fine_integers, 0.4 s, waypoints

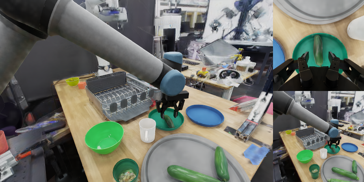R 725 -96 54, -1 0 -100, -88 47 0, 54. Camera 296 -450 448, 51 75 -42, 81 -58 -5
72489,-9604,5382,16161,-26853,-18,5441

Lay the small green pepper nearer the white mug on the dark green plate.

72506,-9943,2653,16245,-26844,53,5459
